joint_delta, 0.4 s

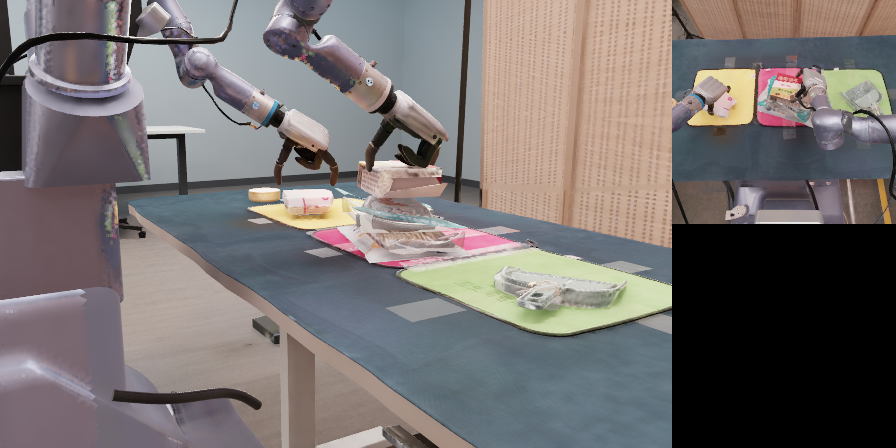R joints 74 -92 36 -92 14 73 -50, 484 -26 134, 13 80 -59, 98 -19 -3, 94, tips -43 69 133, -52 152 134, -60 80 103, -62 71 73, -74 69 56. L joints -50 -66 -8 -91 45 34 48, 457 275 76, -2 -3 -100, 92 -40 -1, 99, tips 4 60 143, 13 149 149, 30 78 108, 41 74 87, 54 72 71. Camera -102 -858 246, 48 85 -20, 87 -49 0

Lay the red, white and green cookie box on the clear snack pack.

R500481493530489484503454t500500500i500500500m500500500 L500500500500500500500504t500501500i500500500
